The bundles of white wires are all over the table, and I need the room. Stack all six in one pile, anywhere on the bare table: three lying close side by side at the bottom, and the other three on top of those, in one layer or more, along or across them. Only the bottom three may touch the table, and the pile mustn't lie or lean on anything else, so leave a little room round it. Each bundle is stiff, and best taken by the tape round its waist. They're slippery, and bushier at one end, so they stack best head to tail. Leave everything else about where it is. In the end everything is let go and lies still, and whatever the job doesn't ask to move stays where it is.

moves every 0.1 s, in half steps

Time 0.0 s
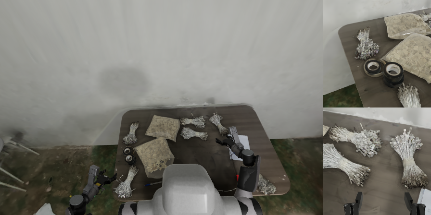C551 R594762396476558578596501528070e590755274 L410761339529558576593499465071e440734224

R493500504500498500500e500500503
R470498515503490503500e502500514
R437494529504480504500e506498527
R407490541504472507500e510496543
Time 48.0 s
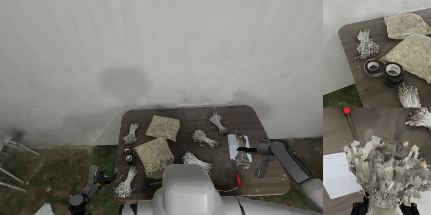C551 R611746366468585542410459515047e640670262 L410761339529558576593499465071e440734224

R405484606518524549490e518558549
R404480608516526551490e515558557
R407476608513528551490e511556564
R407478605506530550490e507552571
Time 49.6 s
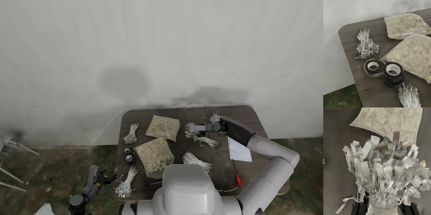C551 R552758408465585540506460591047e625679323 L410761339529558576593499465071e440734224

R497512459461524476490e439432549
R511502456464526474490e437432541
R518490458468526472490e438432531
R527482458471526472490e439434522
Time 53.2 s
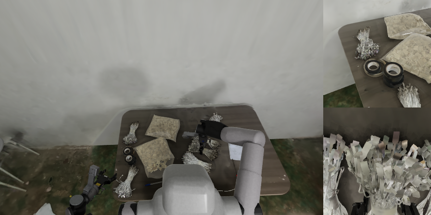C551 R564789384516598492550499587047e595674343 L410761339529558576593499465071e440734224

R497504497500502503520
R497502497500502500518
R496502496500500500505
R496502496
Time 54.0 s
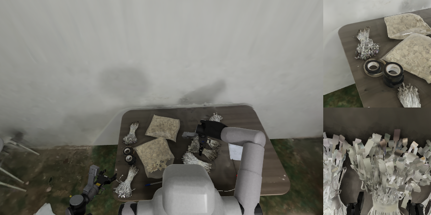C551 R563788383515598491550500587065e596673342 L410761339529558576593499465071e440734224

R491438508
R488420511
R506402530510510507500
R526394547519520515500
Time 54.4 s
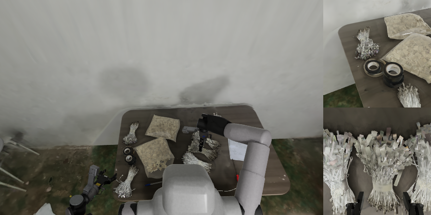C551 R563772386511599494554499584065e598665339 L410761339529558576593499465071e440734224

R526432536515516510500
R510474513507506504500
R497498497
hold
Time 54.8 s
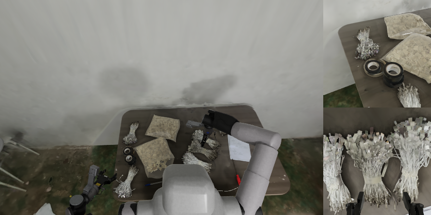C551 R565766389508600499558497581065e604662336 L410761339529558576593499465071e440734224

hold
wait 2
R501500513503504506500e504504499
R503506547512512519500e523518492
R520512594523528533500e546540484
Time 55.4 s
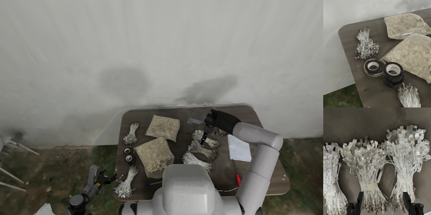C551 R564767396498600505563497578065e607665334 L410761339529558576593499465071e440734224

R556512626533542543500e566556473
R605506646541554544500e573562461
R656498641544562538500e573560452
R688494617542562529500e565554449
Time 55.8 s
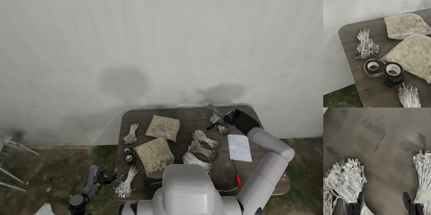C551 R586765425478589539587500550065e620675328 L410761339529558576593499465071e440734224

R685492579535554519500e552542453
R629496540522536509500e532526467
R558502511508514503500e512510486
R510502502
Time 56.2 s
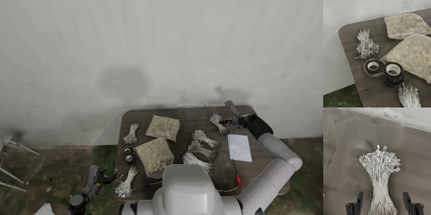C551 R607764433482582555595500531065e626680322 L410761339529558576593499465071e440734224

hold
hold
hold
L499496501e496496498
L494486508499498501500e480486494
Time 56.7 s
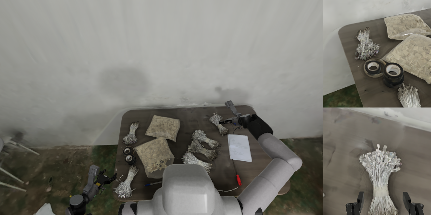C551 R607764433482582555595500531065e626680322 L409761339529558576594499465071e439733224

L491476517496494501500e462470489
L495468524493494501500e444454487
L504470524489494500500e431440488
L516480523482496501500e422428494
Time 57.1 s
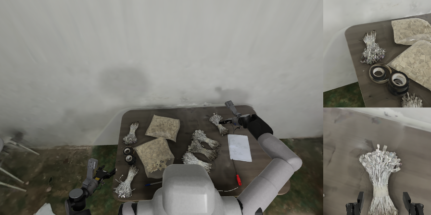C551 R607764433482582555595500531065e626680322 L409755345525562575596496471071e428724222

L532496514474500502500e416420502
L548512504469504502500e416416513
L560532487462506503500e419416525
L567544472456510506500e425420535
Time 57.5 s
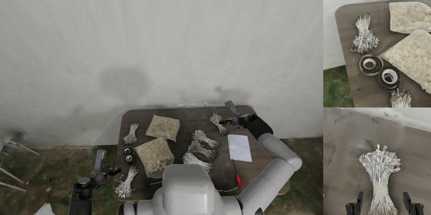C551 R607764433482582555595500531065e626680322 L418758344525577558596490473071e412709225

L571548455456512509500e434428541
L565546447459514509500e445438544
L557542444463516507500e456450541
L541532453473514506500e469464535
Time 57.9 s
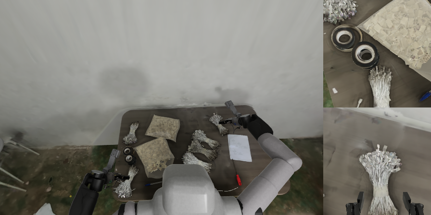C551 R607764433482582555595500531065e626680322 L430767335525591533594486468071e402698233

L525520468484510504500e482480519
L510508485493504501500e494492508
L502502496
hold
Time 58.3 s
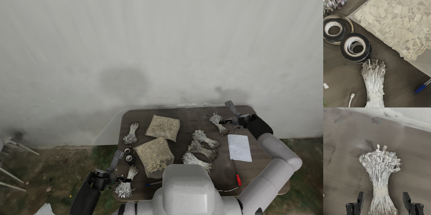C551 R607764433482582555595500531065e626680322 L432768332524593528593486466071e400696236

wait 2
L504522507500504500500e490498515
L511564517500508500500e476492542
L510578513499508501500e473492547
L504546502e485496528
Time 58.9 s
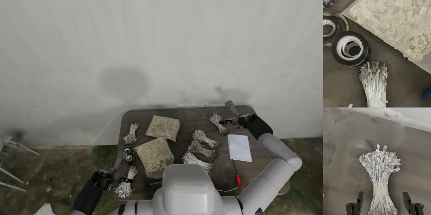C551 R607764433482582555595500531065e626680322 L434778334525593527591486462071e396694241

L501514499
hold
hold
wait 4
L500512503
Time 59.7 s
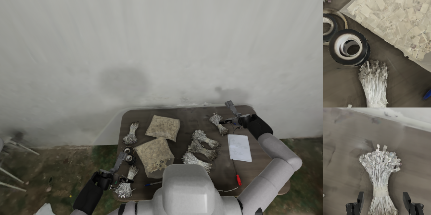C551 R607764433482582555595500531065e626680322 L434779334525593526591486462071e396694242

L503524506
L504530504
L506528503
L504526502
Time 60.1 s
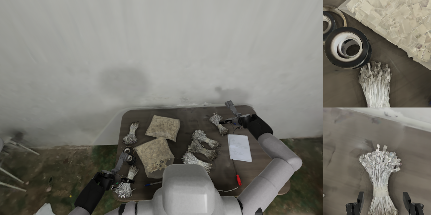C551 R607764433482582555595500531065e626680322 L434785335525593527591487462071e394694246

L504522502
L504518502
L501510501499498499460e500508503
L500504500500498500460e503510497
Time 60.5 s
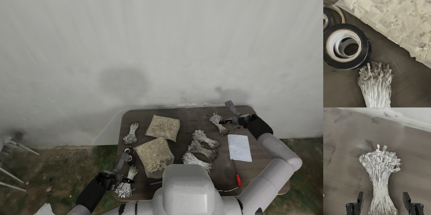C551 R607764433482582555595500531065e626680322 L435788336525593527592486462050e393694248

L500500500500500500460
L500500497500500500461
L501498499500500500469
L500498500500500500471
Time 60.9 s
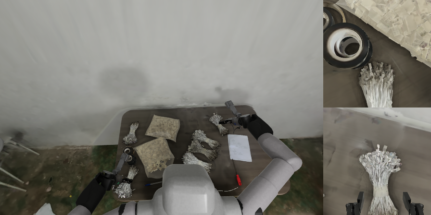C551 R607764433482582555595500531065e626680322 L434788336525593527592487462031e394695248

L501498501499500499471
L501498501501500499471
L499492501
L500484500
